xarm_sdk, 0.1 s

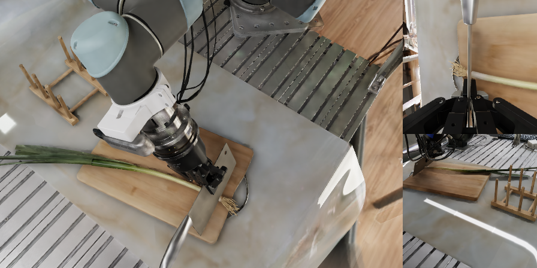R 601 202 72, -4 47 -88, 8 -88 -47, 3. Camera 824 284 743, -42 -21 -88, -52 85 4
arm.set_servo_cartesian([601.4, 202.4, 71.7, -152.0, -0.1, 5.3])
arm.set_gripper_position(34)

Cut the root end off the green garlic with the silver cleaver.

arm.set_servo_cartesian([602.0, 197.1, 69.0, -146.0, -0.2, 5.2])
arm.set_gripper_position(3)
